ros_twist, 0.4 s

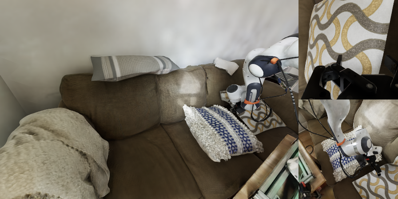R 426 -479 295, -16 -69 -71, 26 66 -70, 89. Camera 148 672 937, 69 -45 -57, -51 -86 6

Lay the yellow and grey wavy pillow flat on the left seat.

twist: {linear: {x: -0.009, y: -0.025, z: 0.038}, angular: {x: -0.48, y: -0.05, z: -0.09}}
gripper: {position: 0.089}
